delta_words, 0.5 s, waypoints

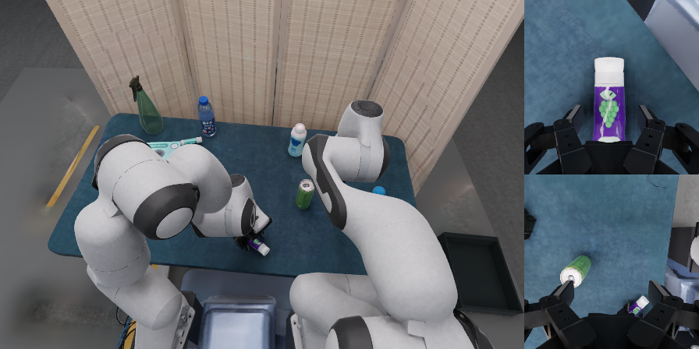R 234 798 500, -1 100 1, -8 1 -100, 85. L -5 1084 436, 19 97 -18, -68 0 -73, 62. Camera 1108, 2 83 56, 100 -2 0

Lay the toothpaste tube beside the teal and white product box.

L down 1 tipaway 0 close 44
